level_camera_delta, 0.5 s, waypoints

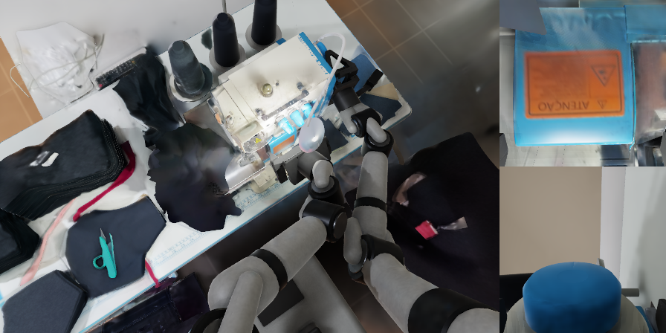R 194 763 438, -41 1 91, 0 100 -1, 83. L 86 735 214, -42 67 61, -82 -1 -57, 89. Camera 842, 0 98 22, 100 0 0

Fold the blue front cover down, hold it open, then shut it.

R492496526502499501499 L498514510501502499501
